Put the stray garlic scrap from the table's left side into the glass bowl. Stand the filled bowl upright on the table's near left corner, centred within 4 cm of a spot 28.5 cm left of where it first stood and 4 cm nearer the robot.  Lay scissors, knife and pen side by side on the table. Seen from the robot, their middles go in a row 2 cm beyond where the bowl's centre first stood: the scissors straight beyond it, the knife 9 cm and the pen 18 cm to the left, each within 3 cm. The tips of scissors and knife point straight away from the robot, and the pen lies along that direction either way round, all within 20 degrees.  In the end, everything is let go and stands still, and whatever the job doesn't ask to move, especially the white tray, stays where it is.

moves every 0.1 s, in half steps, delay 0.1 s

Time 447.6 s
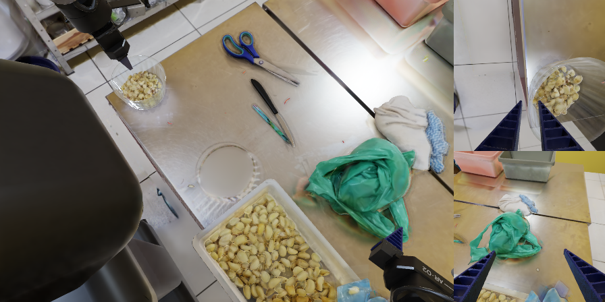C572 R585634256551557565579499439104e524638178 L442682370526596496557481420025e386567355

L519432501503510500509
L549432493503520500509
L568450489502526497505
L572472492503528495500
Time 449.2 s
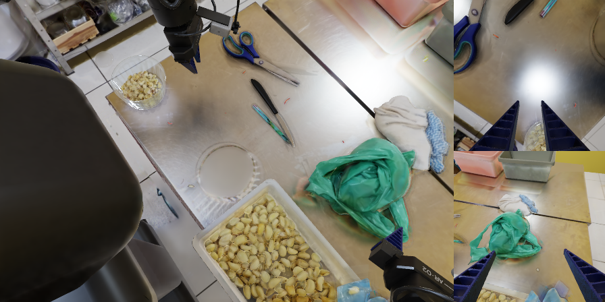C572 R585634256551557565579499439104e524638178 L491676363525596484477490403034e413602368

L568512489502532497500
L568514489502530497500
L566514490504530498500
L567514488504532498500
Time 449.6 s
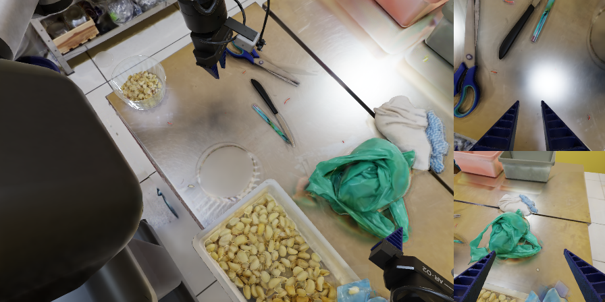C572 R585634256551557565579499439104e524638178 L505679361523596481454493411034e428608366

L567514491502532497500
L566514490502530497500
L538508495501516498500
L533506494501514498500
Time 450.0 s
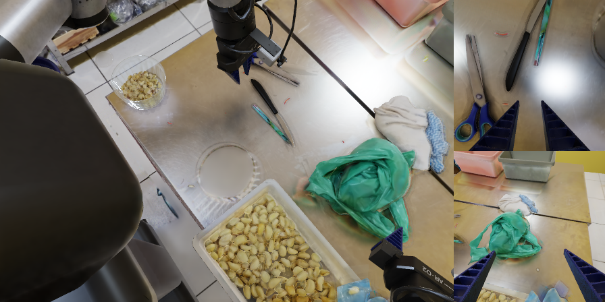C572 R585634256551557565579499439104e524638178 L517682359521595478437496422034e442610362

L538508495503518500500
L541508490503518500500
L524504497501510498500
L519504497500508500500
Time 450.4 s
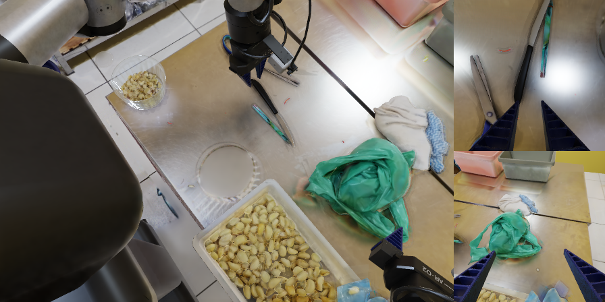C572 R585634256551557565579499439104e524638178 L524683358519596478429498430034e449611358

L521504495501510498500
L520502492501510498500
L517502497500508500500
L515502496500506500500
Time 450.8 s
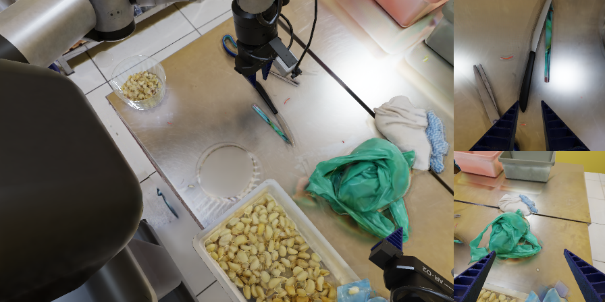C572 R585634256551557565579499439104e524638178 L528684357518596477424499435034e454611356

L512502496500504500500
L512502496500506500500
L512502496500506500500
L510502497
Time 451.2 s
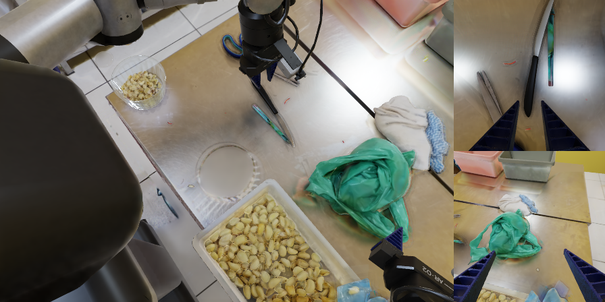C572 R585634256551557565579499439104e524638178 L530684357518596477422499438034e457610353

L505500496
hold
hold
hold
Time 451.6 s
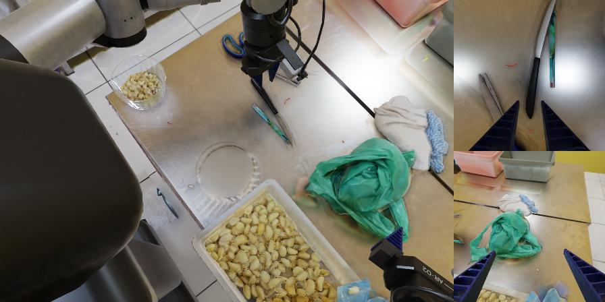C572 R585634256551557565579499439104e524638178 L531684357518596476421499438034e459611352

L502520494
L504538491
L502544490
L502538494
L501530496
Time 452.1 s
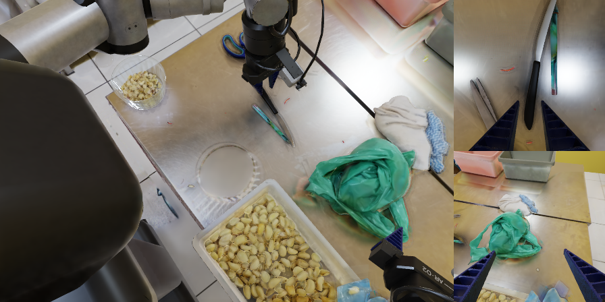C572 R585634256551557565579499439104e524638178 L531692355518596477421499438034e460613351

L500524497
L501514498500500500467
L500506500500500500467
L503500500500500500481
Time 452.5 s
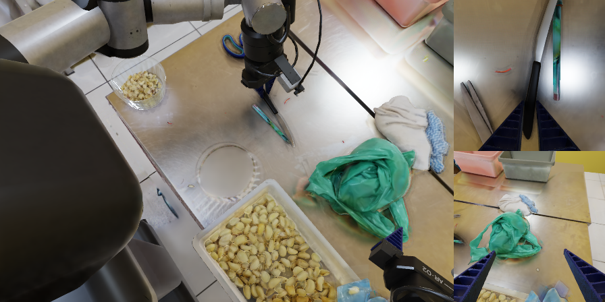C572 R585634256551557565579499439104e524638178 L531695355517596477422499438016e460614350

L503498500500500500486
L503500500498500499486
L501500498498500499486
L492478497500494500490
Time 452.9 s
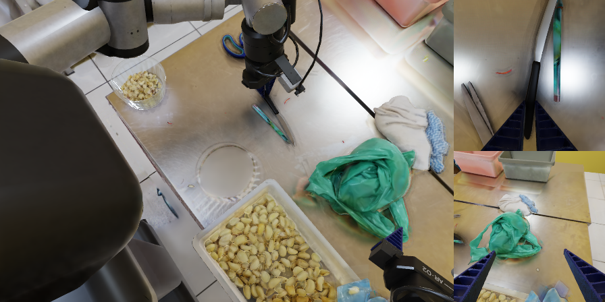C572 R585634256551557565579499439104e524638178 L531695355518596477422499438016e458613351

L486456492500488500490
L473456479500478500490
L461464468500466500490e431504542
L462470466501470498490e438506532
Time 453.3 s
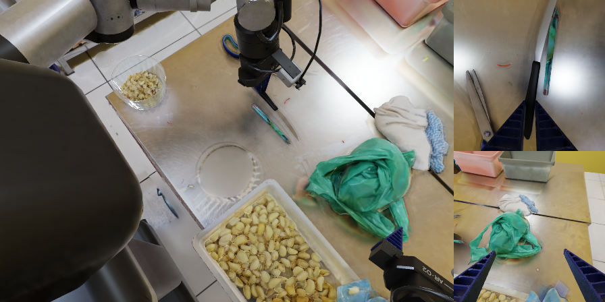C572 R585634256551557565579499439104e524638178 L526687352521596481435499424016e451612357

L467470467498474499490
L481484482498486499490
L492496494
hold
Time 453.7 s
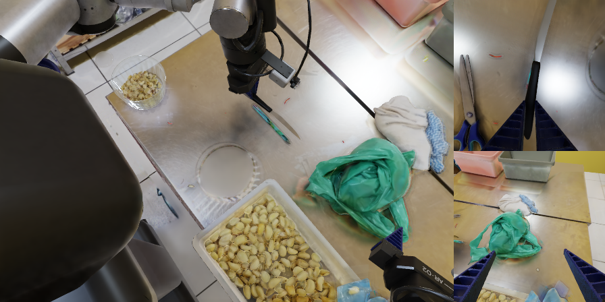C572 R585634256551557565579499439104e524638178 L522683348524596483444500417016e443612361

hold
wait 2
L490500490500488500490
L480502483500476500490
L470504477500470500490
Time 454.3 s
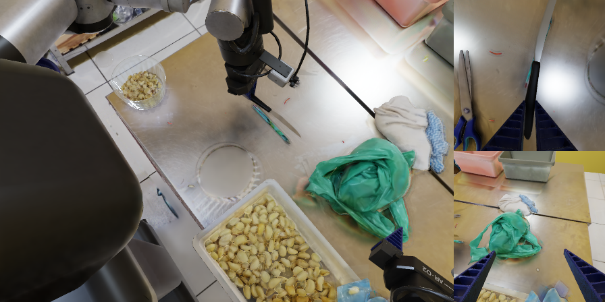C572 R585634256551557565579499439104e524638178 L520683347526596486453500412015e440612362

L464504475500466500490
L462504474500468500490
L463504472500468500490
L463504472500466500490
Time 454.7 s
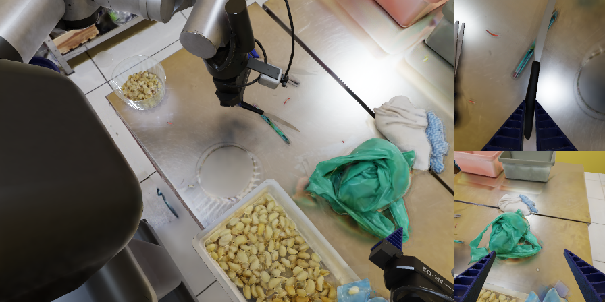C572 R585634256551557565579499439104e524638178 L513684342529595493479500402015e434613364

L462504474500466500490
L461506475500468503490
L461506473500468503490
L462504474500466500490e486524495
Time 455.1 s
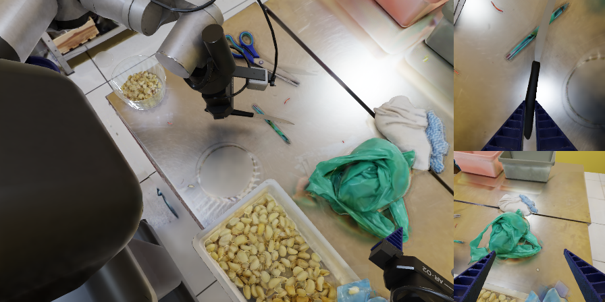C572 R585634256551557565579499439104e524638178 L506684337529596501506499400015e430615364

L461504473500466500490e487526494
L463504469499466502490
L465504470500466500490
L463504472500466500490
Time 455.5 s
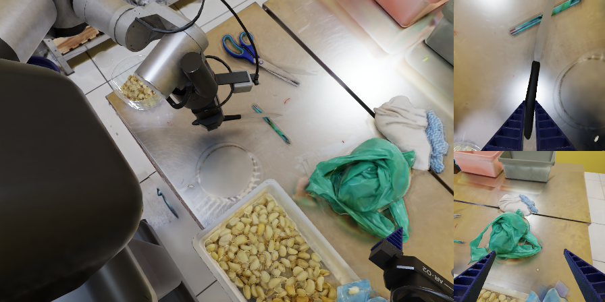C572 R585634256551557565579499439104e524638178 L498685333528595510534500406015e429619363

L462506471499468502490
L463504472499466502490
L462504471500466500490
L462510471500468500490e516498499
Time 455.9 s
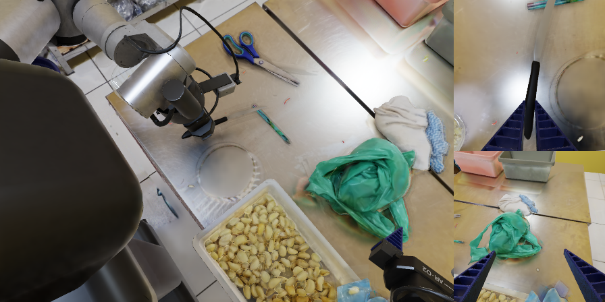C572 R585634256551557565579499439104e524638178 L491686328525595517558499419015e430622362

L462514471499470502490e518492498
L479508485502484501490
L485514487502492501490
L484520489500492500490e508490503
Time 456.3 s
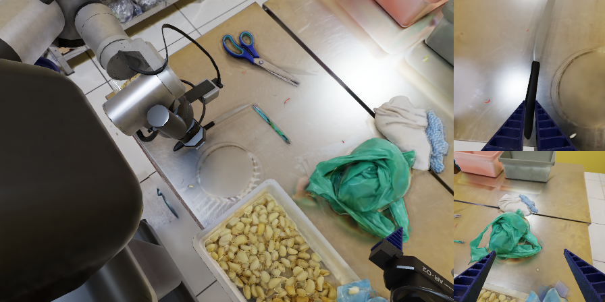C572 R585634256551557565579499439104e524638178 L486688324522595521570499429015e432622361

L482522487e508482506
L489512495502498501490
L493512495
L495512494
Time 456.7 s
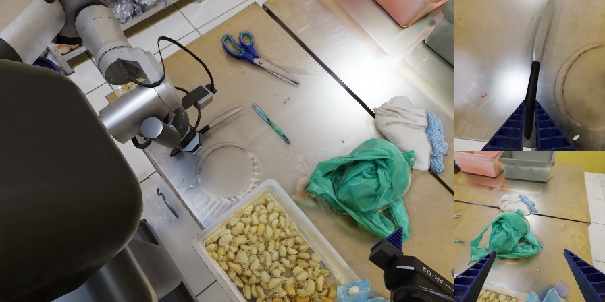C572 R585634256551557565579499439104e524638178 L483691322521596521572499431015e433621361

L493514495e509482504
L495512494e513476506
L494510501
L496512499
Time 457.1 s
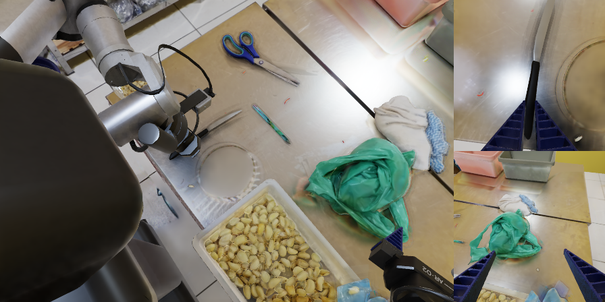C572 R585634256551557565579499439104e524638178 L482694321521596521572499431015e434619362

L496508499
L497504498500500500515
L498502499500500500515e506490502
L498502499499500502512e508488503
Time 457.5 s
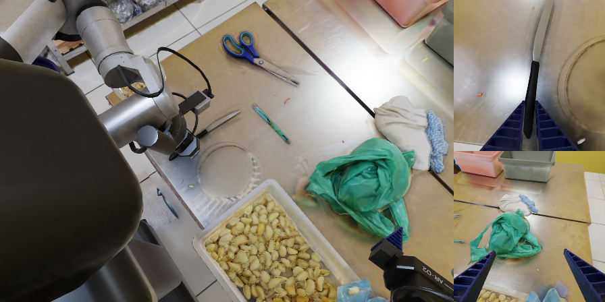C572 R585634256551557565579499439104e524638178 L482695321521596521573499431028e434619362

hold
hold
hold
hold
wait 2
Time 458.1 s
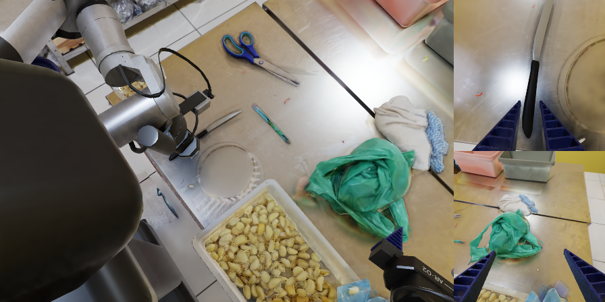C572 R585634256551557565579499439104e524638178 L482695321520596521572500431029e434618362

hold
hold
L502474504500502500523
L505448506500504500523
L531434536502518497512
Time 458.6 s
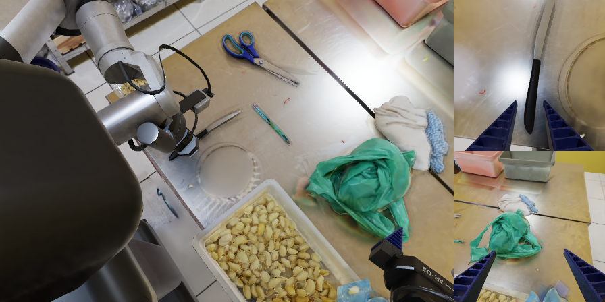C572 R585634256551557565579499439104e524638178 L481690321519596520572500430050e433614364

L547436565504530498500
L551446570505526496500
L543456557502522497500
L528472537501516498500
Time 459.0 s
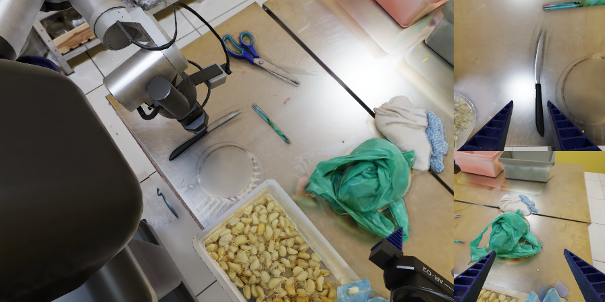C572 R585634256551557565579499439104e524638178 L490679333524596517555501416051e429603367

L530478541502516497500
L534480546501524498500
L539482559504526498500
L539488556504528498500
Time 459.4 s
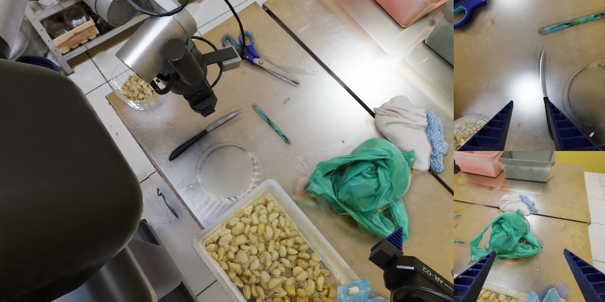C572 R585634256551557565579499439104e524638178 L496675343528595514539502408051e426599368

L539498556503528500500
L539504556503530500500
L539508556503530500500
L537512555503530500500
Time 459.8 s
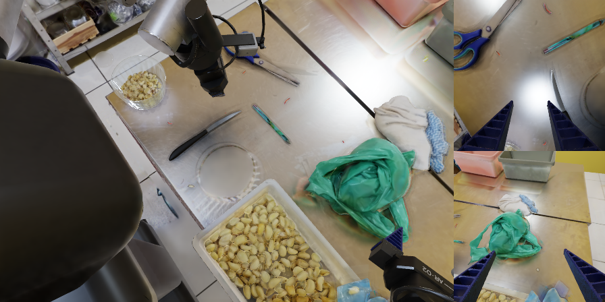C572 R585634256551557565579499439104e524638178 L504676354531595509516504401051e425598368

L537516552501532498500e508520499
L535516551501532498500e512524496
L535516554501530498500
L538514554503530500500
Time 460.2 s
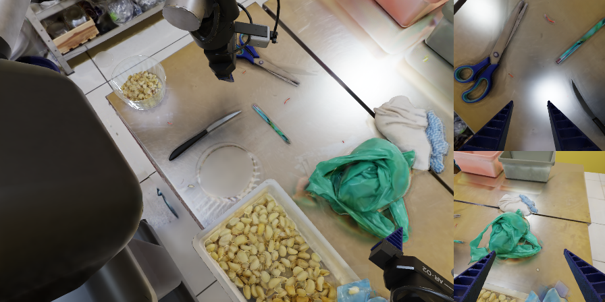C572 R585634256551557565579499439104e524638178 L512679365533594502490506401051e428601367

L538514554503530500500
L538514551501530498500
L523508533501516498500
L521506527501514498500
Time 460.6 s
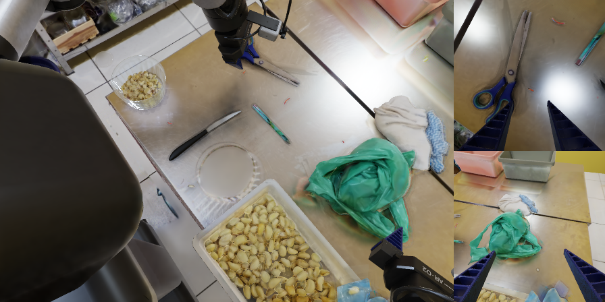C572 R585634256551557565579499439104e524638178 L518682375533594498471508405051e434604366

L523506526501520498500
L521506529503516500500
L515504520502510501500
L512504514500508500500
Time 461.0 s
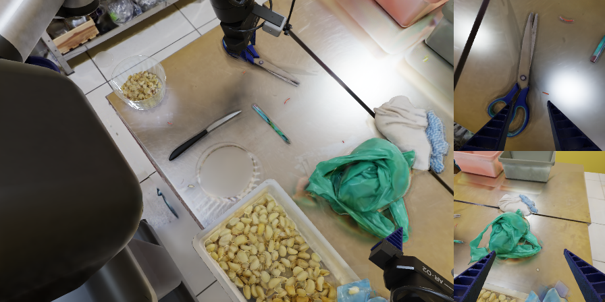C572 R585634256551557565579499439104e524638178 L522683380533594495459510409051e439606364

L512504514500510500500
L510504510500508500500
L510502507498506499500
L507504507500506500500
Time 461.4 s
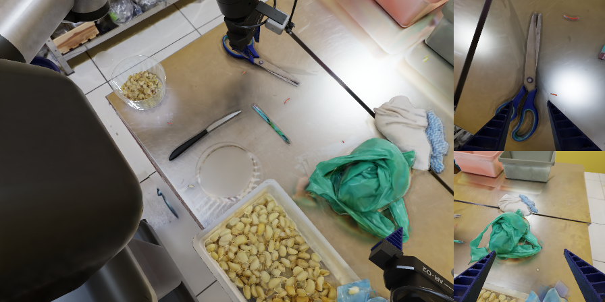C572 R585634256551557565579499439104e524638178 L523684383533594493454510412051e443606362

L507504507500506500500
L508502506500508500500
L508502506
L504500501
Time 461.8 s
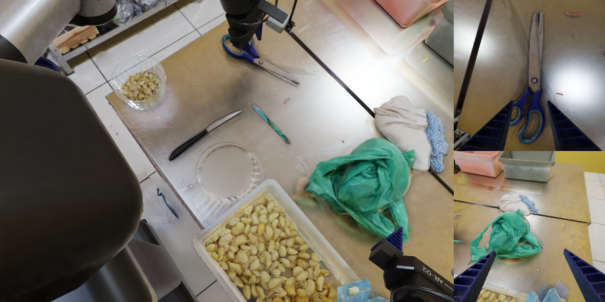C572 R585634256551557565579499439104e524638178 L525684385533594492450511414051e446607361

hold
hold
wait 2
L500520497500504500500
L498538499500506500500
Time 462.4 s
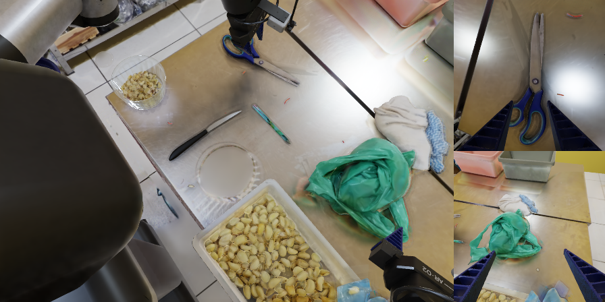C572 R585634256551557565579499439104e524638178 L525685385533594492449511415051e447608360

L497546498499506502500
L498540499
L498532499
L498526499
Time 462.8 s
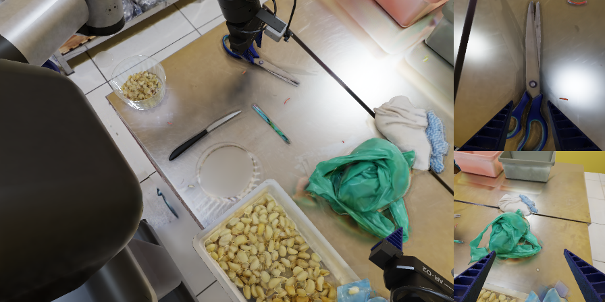C572 R585634256551557565579499439104e524638178 L525693385532594491447510416051e449611358

L500514500500502500460
L501506498500502500460
L501502498500500500463
L501502498500500500466
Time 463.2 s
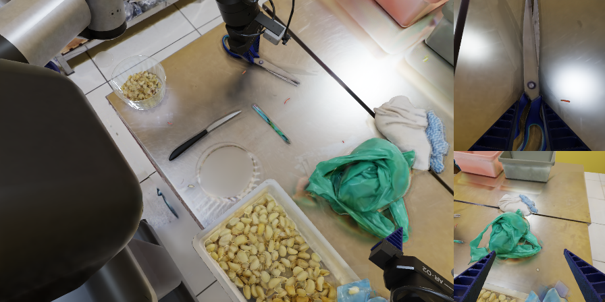C572 R585634256551557565579499439104e524638178 L524695385532594490446510416036e450612358

L501502498500500500466
L501502498500500500466
L499484494500498500490
L500464490500496500490
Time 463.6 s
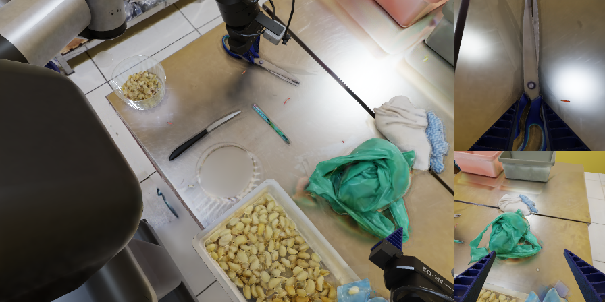C572 R585634256551557565579499439104e524638178 L525694384532594490447509416035e447611359

L491454471501486498490
L487454449501476498490
L484460433502478501490
L485460431500476500490
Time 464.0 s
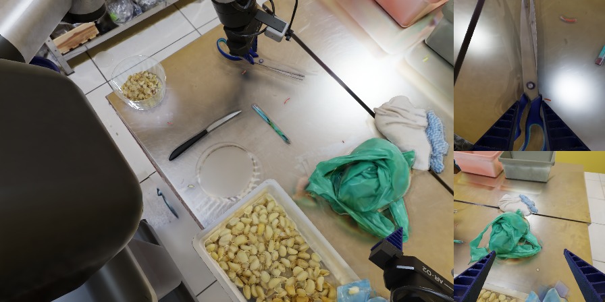C572 R585634256551557565579499439104e524638178 L522685376534594496462510408035e439606364

L485462441500480500490
L487466452502484501490
L494480474502490501490e492500501
L497492493e494508501
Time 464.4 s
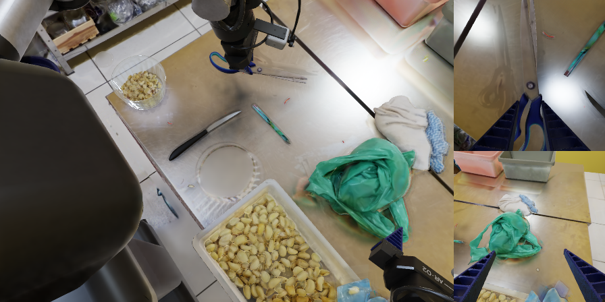C572 R585634256551557565579499439104e524638178 L520678366534594501475510404035e435603365

hold
hold
hold
L493502478500490500490
L487506456500480500490
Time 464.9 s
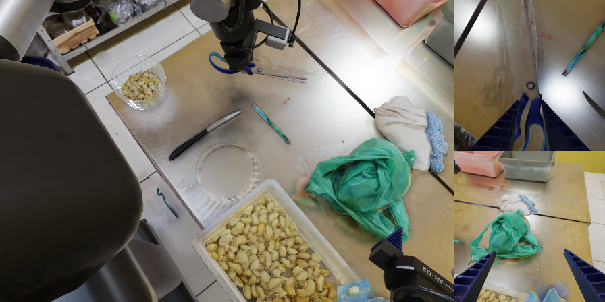C572 R585634256551557565579499439104e524638178 L520678365534594502479510403035e435604365

L480510442500478500490
L478510441500476500490
L478510438500478500490
L479510436502478501490
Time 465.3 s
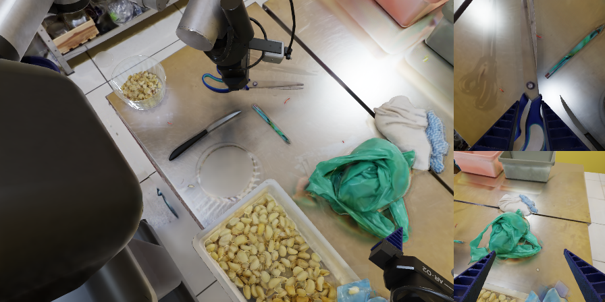C572 R585634256551557565579499439104e524638178 L516680353533594509498510401035e435605365

L480510435500476503490
L481510436499476502490
L482508439500476500490
L480508437500476500490e527534482
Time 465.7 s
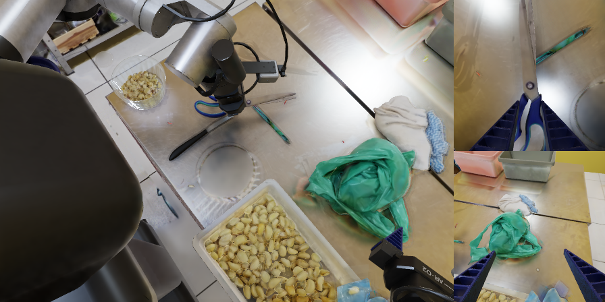C572 R585634256551557565579499439104e524638178 L512682340530594515519510402034e440609363

L481508436500476500490e532534479
L481510436500476500490
L482508439500476500490
L482508439500476500490
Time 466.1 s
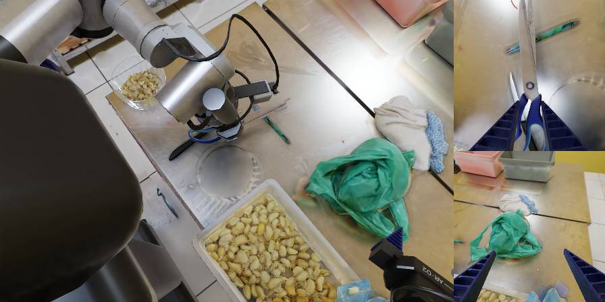C572 R585634256551557565579499439104e524638178 L508684327527594521538510408034e447615358

L482508439502476501490
L480510437502476501490e551496469
L483514444500480500490e546486473
L487514456500486500490
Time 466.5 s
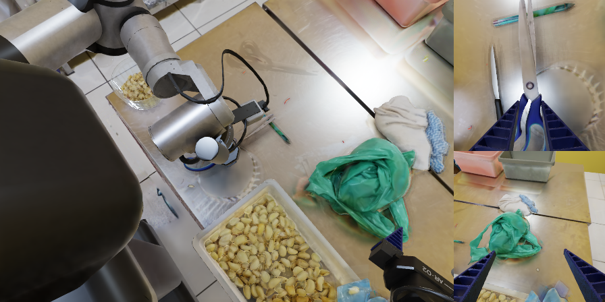C572 R585634256551557565579499439104e524638178 L505686314522594525554510417034e455618352

L489510473500490500490
L493516483
L493522485502496501490e521478490
L493522485e525468493
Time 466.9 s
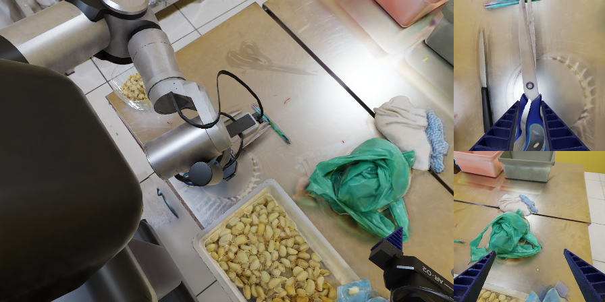C572 R585634256551557565579499439104e524638178 L502690309520594526559509420034e460618349

L501512496
L496512495
L499512494e512482496
L497514493e513476495
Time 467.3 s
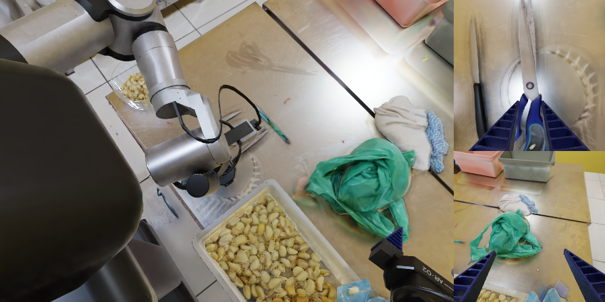C572 R585634256551557565579499439104e524638178 L502692307520594526559510420034e462615347

L501510498
L498512496
L498512496
L497508498499498502516e507490497
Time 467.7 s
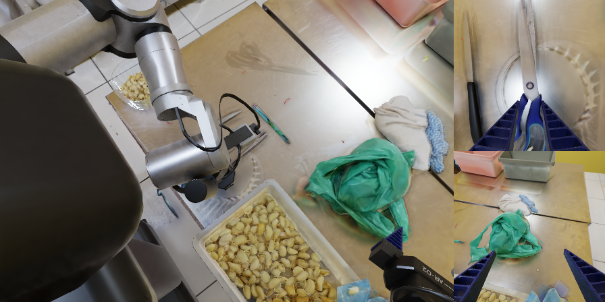C572 R585634256551557565579499439104e524638178 L502694307521594527559510420034e464613347

L498504499499498502516e506488499
L499502502500500500512
hold
hold
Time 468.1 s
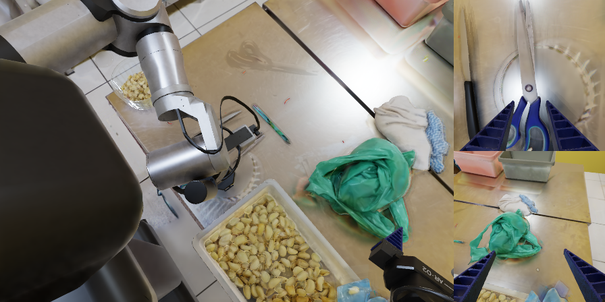C572 R585634256551557565579499439104e524638178 L502695306521594527559510420048e465611346

hold
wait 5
L503474502500502500481
L505448506500506500481
L523446519498520499489
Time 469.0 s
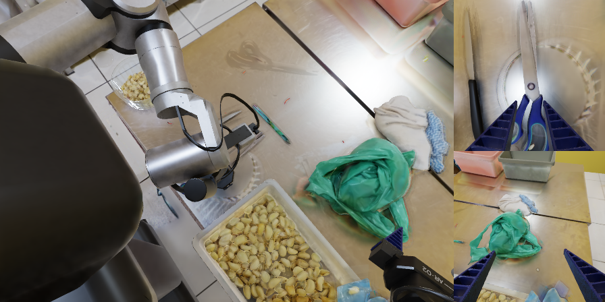C572 R585634256551557565579499439104e524638178 L502690307520594526558510419030e464608348

L534458531497532500500
L538462536497534500500e474456530
L539464535498534499500
L538470534498534499500
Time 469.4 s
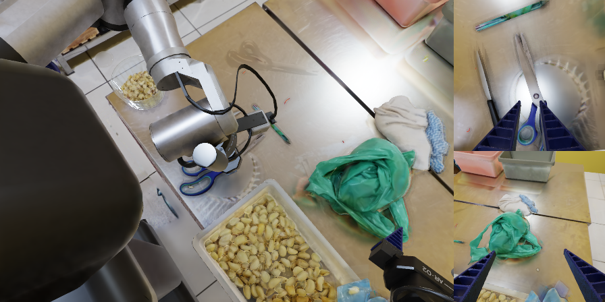C572 R585634256551557565579499439104e524638178 L509682314525595518535509407029e459601354

L535476534497534500500
L535482534497534500500
L534488531497532500500
L531494529497532500500
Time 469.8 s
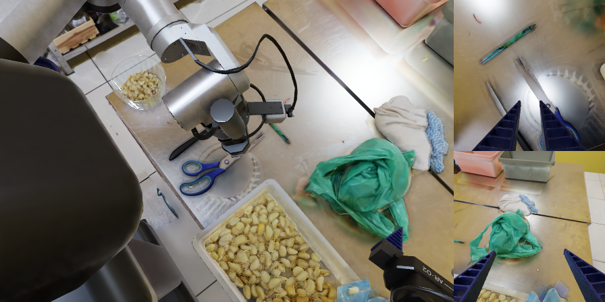C572 R585634256551557565579499439104e524638178 L515679320528596509508507401029e454596358

L530496531498534499500
L528500529497532500500
L527504528497532500500
L527506528497534500500e491518506
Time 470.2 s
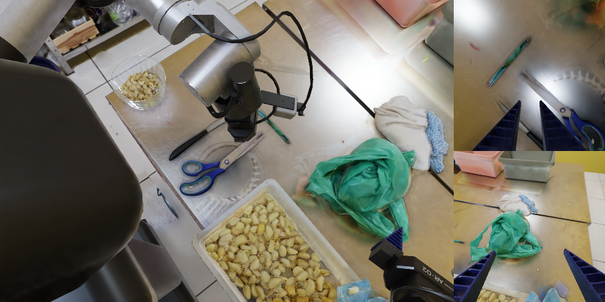C572 R585634256551557565579499439104e524638178 L521679325529596500481505402029e451596359

L525510527496534502500e494522501
L526512523494532501500
L528512522496532499500
L527512524497532500500
